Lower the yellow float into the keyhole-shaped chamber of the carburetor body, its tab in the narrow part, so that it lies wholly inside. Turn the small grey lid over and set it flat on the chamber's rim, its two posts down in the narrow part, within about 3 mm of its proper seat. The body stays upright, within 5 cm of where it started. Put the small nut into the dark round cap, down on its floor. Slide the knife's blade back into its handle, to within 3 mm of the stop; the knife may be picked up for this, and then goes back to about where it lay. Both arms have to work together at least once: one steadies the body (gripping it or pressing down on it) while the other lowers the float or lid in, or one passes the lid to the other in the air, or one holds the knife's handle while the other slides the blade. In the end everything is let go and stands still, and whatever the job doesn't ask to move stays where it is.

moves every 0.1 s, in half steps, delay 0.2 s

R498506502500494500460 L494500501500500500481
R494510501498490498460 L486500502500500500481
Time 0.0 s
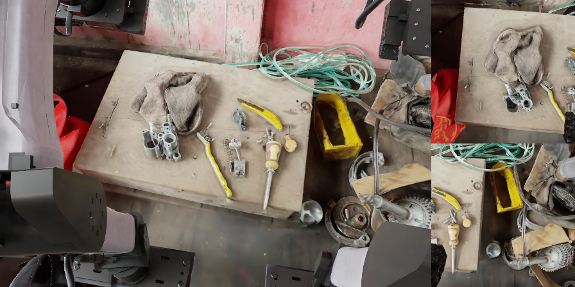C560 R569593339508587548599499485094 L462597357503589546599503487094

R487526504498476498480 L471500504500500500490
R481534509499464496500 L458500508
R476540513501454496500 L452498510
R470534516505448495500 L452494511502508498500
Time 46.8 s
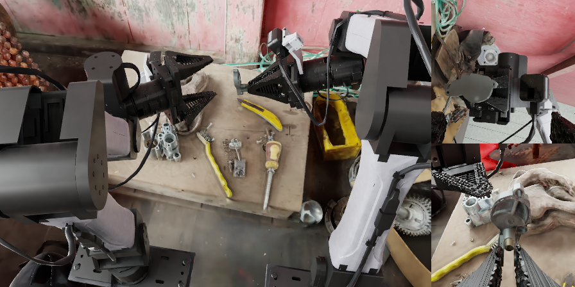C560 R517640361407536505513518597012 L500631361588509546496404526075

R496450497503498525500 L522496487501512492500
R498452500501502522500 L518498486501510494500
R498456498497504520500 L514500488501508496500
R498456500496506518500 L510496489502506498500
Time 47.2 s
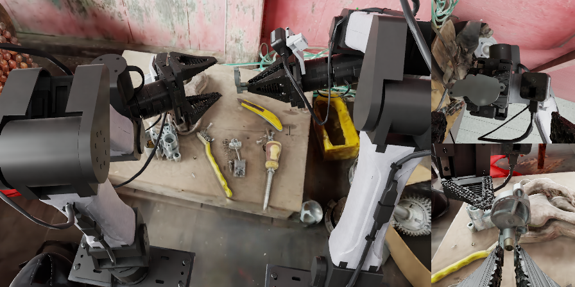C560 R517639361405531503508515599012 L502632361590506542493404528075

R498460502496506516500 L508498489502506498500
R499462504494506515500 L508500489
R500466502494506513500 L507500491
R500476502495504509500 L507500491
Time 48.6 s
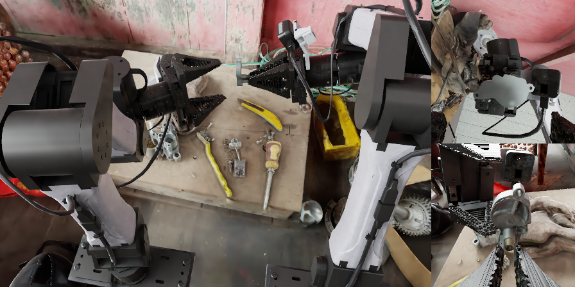C560 R516634361403522504509518598012 L504631359592504538493404529075

L516492529504494503500
L511488534506492501500
L509492534504492501500
L512492532504492501500
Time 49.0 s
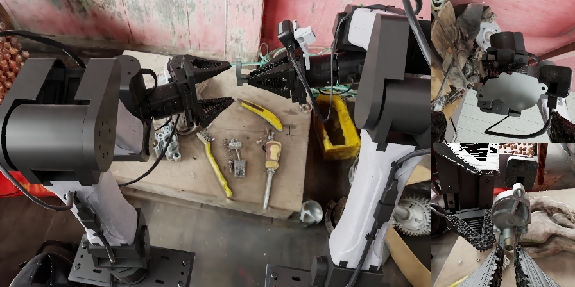C560 R516634361403522504509518598012 L509632359593505535494405530075

L510486532506492501500
L510484532508492501500
L507484533508492501500
L504486531506492501500
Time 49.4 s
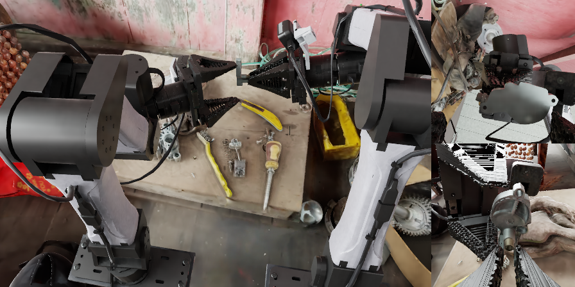C560 R516634361403522504509518598012 L511633359593506535494405531075

L500486528506492501500
L496486526506492501500
L497486524506492501500
L497486524506492501495
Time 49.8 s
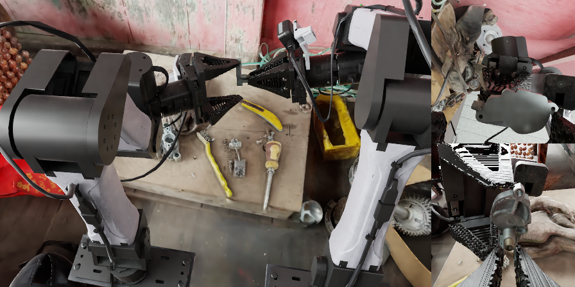C560 R516634361403522504509518598012 L512633360593506536494405530075

L497488522506492501495
L498490518504494501492
L498494512502496500492
L499498506502498500492
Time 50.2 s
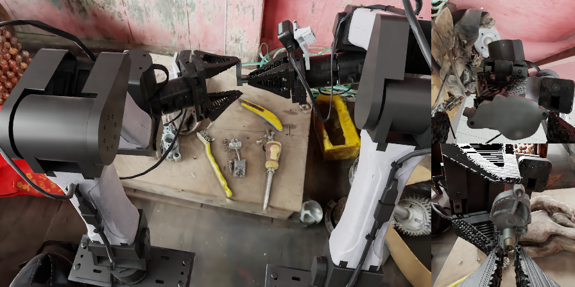C560 R516634360403523504508518598012 L512632362593505538494404529070

L500500502500500500492
L500500500500500500492
L500500498500500500492
L500500500500500500492
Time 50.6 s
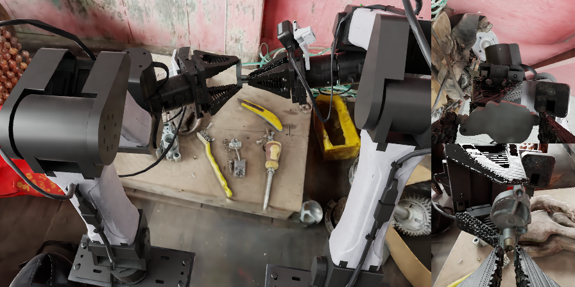C560 R516634360403523504508518598012 L512631363592505539493404528058

L500500498500502500495
L500500498500502500495
L500500500500500500506
hold
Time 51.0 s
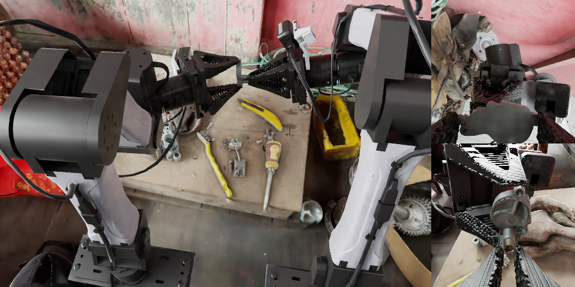C560 R517634360403523504508518598012 L512631363592505539493404528057

hold
hold
R500500502500500500518
R500500502500500500518
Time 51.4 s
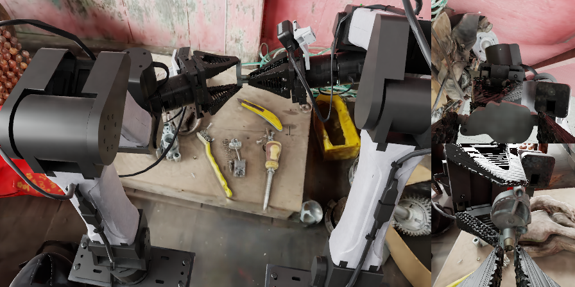C560 R517634360403523504508518598012 L512631363592505539493404528057

R500500500500500500511
hold
hold
hold
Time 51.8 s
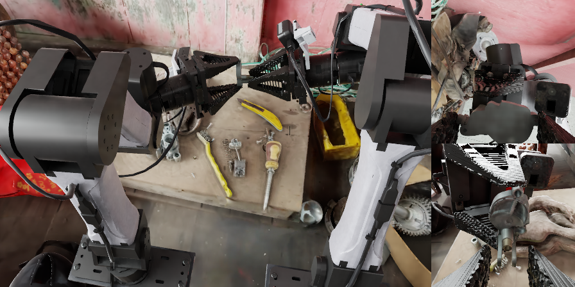C560 R517634361403523504508517598029 L512631363592505539493404528057

R506500497
R514498498
R529498494496502497500 L496502497503498505500
R544500490490504497500 L492502497507496507500
R549510483483508490495 L483506492516492516500
R545516478478510485495 L473504488525488526500
R532522472473516476500 L466506481532484533500
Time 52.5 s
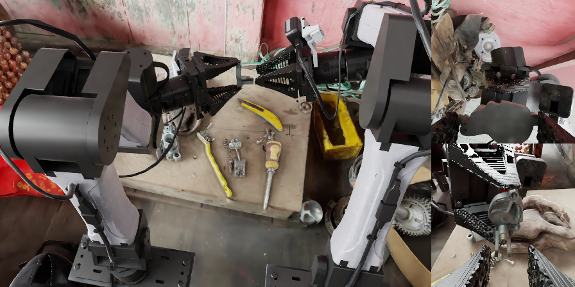C560 R521633362403524507511512599029 L512632364592506539495404528057

R521522467470520470500 L459518478531482539500
R516518470475524462500 L457534478528484544500
R519518482477528459500 L457540478526484546500
R520528487476530458500 L457542476523488550500
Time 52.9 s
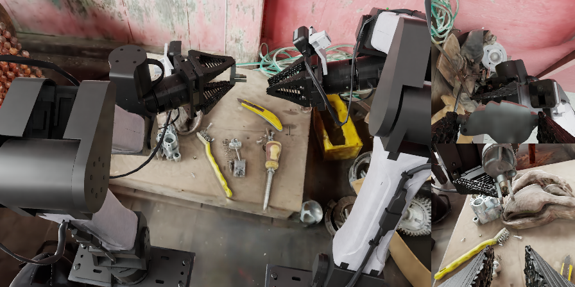C560 R526636357408538511521523595025 L507630362587513548510401508057

R522534489474532458500 L457544472521490549500
R520536489474532458500 L457544472521492551500
R516534486474532456500 L457544472519496553500
R514532484476530456500 L457542472517500555500
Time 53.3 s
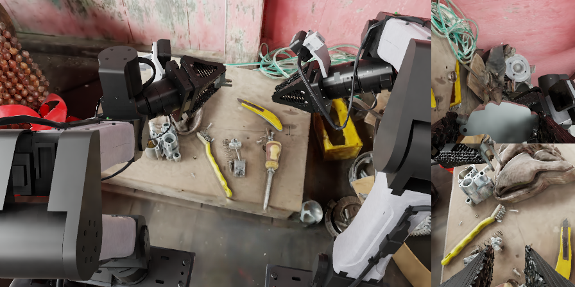C560 R529638355418554517537527589025 L502632361580522555529404497057

R518532484476532456500 L457538474517502555500
R521532483476532456500 L459526478519506555500
R523532483476534454500 L461520478521508555500
R523532481478532455500 L461518478521512555500
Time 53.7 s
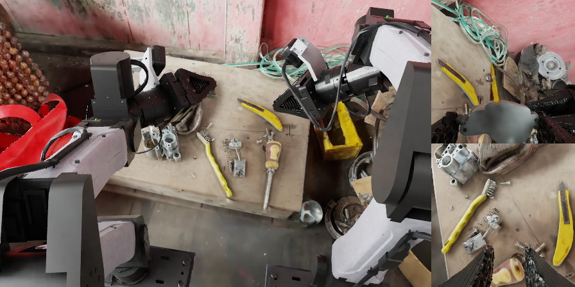C560 R530642352433572518553530579025 L496637358572537558552415489057

R525530481478534455500 L461518476519516555500
R527530482480534455500 L461516476515518553500
R527530480480534453500 L461514474515522553500
R527528478480534453500 L461514472513524552500
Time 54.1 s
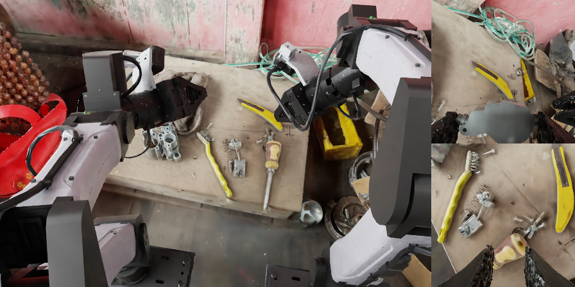C560 R532646348451586515568527568025 L490639356564549559571433479057

R528528476480534453500 L461514472511528552500
R532526476480534453500 L464512471509530550500
R532526472478534453500 L464514471508534547500
R532524470478532457500 L466518469504536545500
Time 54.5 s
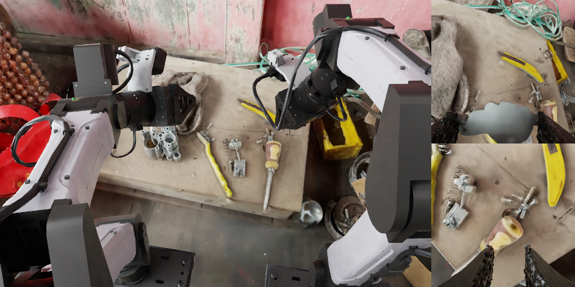C560 R533650346472595511581518556025 L484641354556561556583454467057

R530524472477530459500 L466522467502538545500
R527520480481526465500 L468520467500540542500
R524514485486520472500 L466518467498542540500
R520506489491514479500 L466516467497544536500
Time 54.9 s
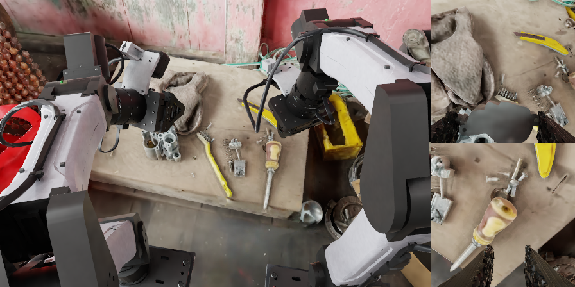C560 R535653343489599504589508544025 L479642352549571551584476452057

R517504492494510485500 L468516465495546534500
R511502493496506487500 L471516462494550531500
R509504495495504489500 L473516462494550529500
R509504495495502491500 L473518460492550525500
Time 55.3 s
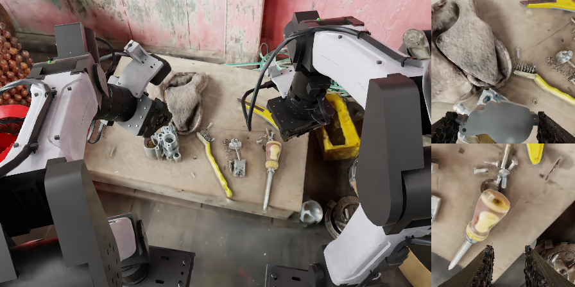C560 R536654342496600501592503538025 L473644350543580542576492436057

R509504495495502491500 L475520460491548521500
R507502495497500494500 L483524463490538515500
R505500495 L492526469491528507500
R503500496 L498524471492518503500
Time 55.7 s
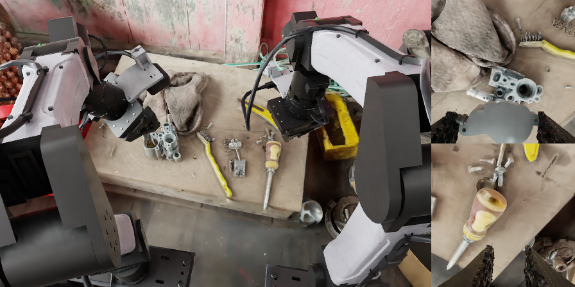C560 R537654342498600500593502537025 L468647348539586532561502420057

L500522474492512499500
L502518474492508497500
L503522476493504495500
L507526477491502495500
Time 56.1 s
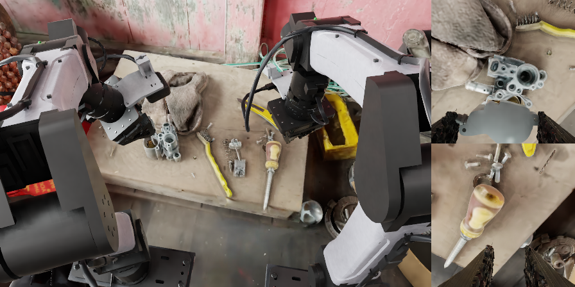C560 R537654341500600499593500538025 L466649347538588528552505415057

L508530475491500493500
L508526475491500493500
L507520477491500493500
L507516481493498493500
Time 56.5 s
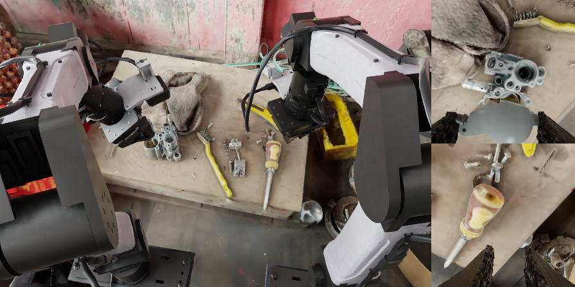C560 R537654341500600499593500538025 L466651346538589527551505414057

L507516481491498493500
L507516479493498493500
L507516479491498493500
L509512481493498493500
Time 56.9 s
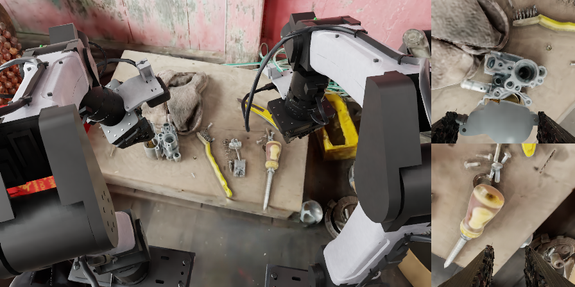C560 R537654341500600499593500538025 L466651346538589527550505414057

L508504489495500493500
L507502491497500495500
L507500493
L507498493
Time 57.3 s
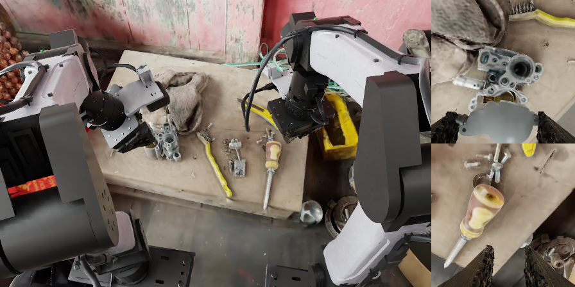C560 R537654341500600499593500538025 L466653345538589526551503414057

L507498495
L505498495
L503498496
L503498496
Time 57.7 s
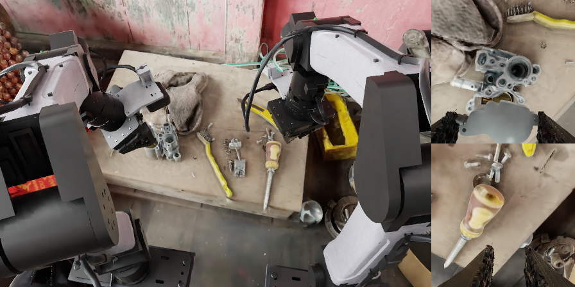C560 R537654341500600499593500538025 L467653345539589525551502414057

hold
hold
hold
hold
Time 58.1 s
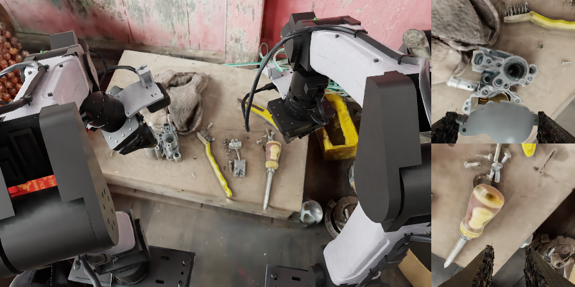C560 R537654341500600499593500538025 L467653344540589524551500414057

L499502504
L499506506500502502500
L499510508
L501514510
L498514512
L498510512
L498508512
L498506512503502505500
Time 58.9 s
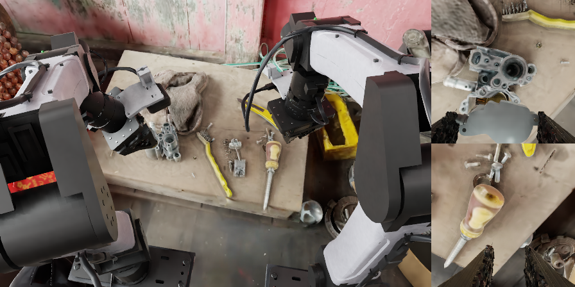C560 R537654341500600499593500538025 L467654344540589523551499414057

L498506512503502505500
L498506512503502505500
L497506510
L495506507
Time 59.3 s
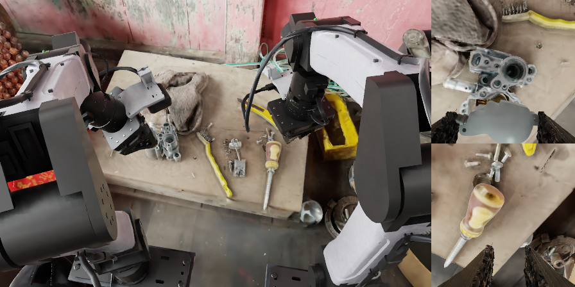C560 R537654341500600499593500538025 L467654344540589523551499414057

L495504503
L496504501
hold
hold
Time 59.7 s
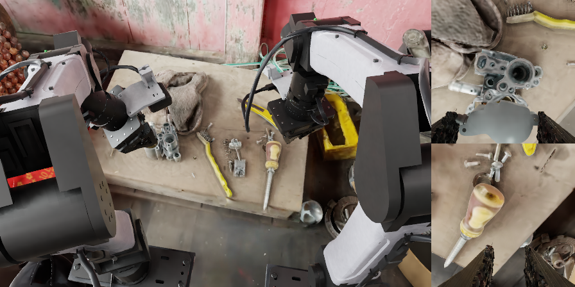C560 R537654341500600499593500538025 L467654345539589524550501414057

hold
hold
hold
L502502498
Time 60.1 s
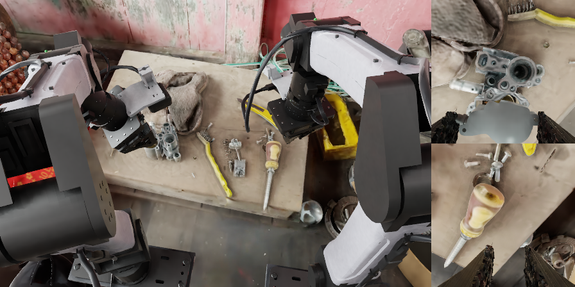C560 R537654341500600499593500538025 L467655345539589524550501414057

L504502499
L502506500
L500506502
L500508502
L500508502
L500506502
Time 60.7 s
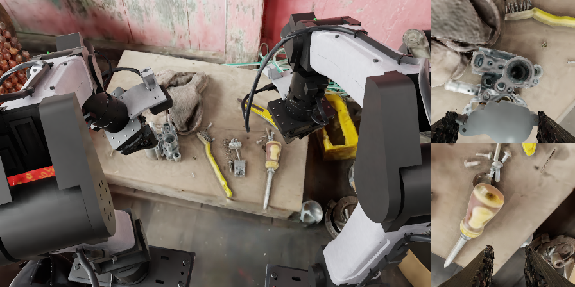C560 R537654341500600499593500538025 L467656345539589523550501413057

L497502504
L497500504
L497498504
hold
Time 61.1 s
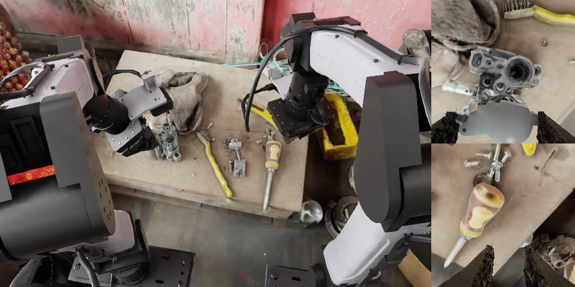C560 R537654341500600499593500538025 L467657345539589523550501413057

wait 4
L497500504
L497502506
L497504508
L495508509
L495510509
L497514508
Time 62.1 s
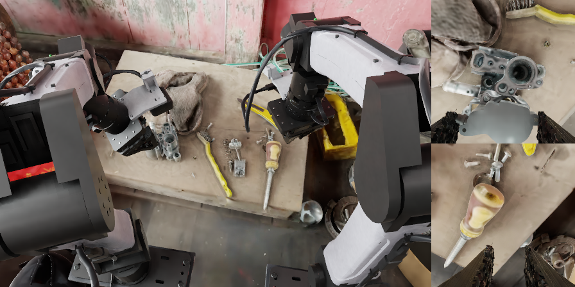C560 R537654341500600499593500538025 L467658345539589523550500413057

L497516504
L498518502
L498518500
L498516500
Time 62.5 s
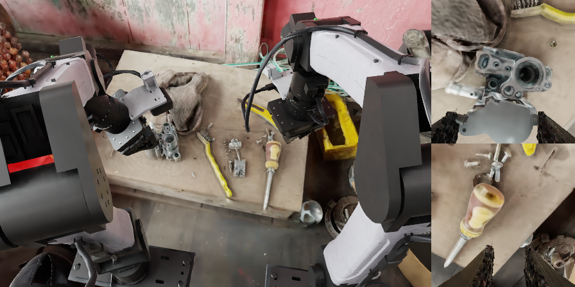C560 R537654341500600499593500538025 L467659346539589523550501413057

L498510500
L500506500
L500504498
L500504498
